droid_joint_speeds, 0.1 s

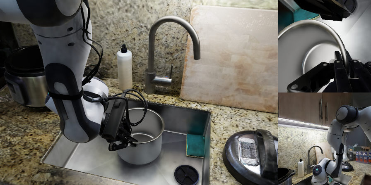R joints -5 27 6 -134 -99 140 9, 510 -82 129, 29 -59 -75, -93 -1 -36, 11. Camera -55 -287 787, 77 25 -59, 31 -95 0

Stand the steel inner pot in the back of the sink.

[0.05, -0.25, 0.07, -0.18, 0.21, -0.03, -0.12, 0.41]
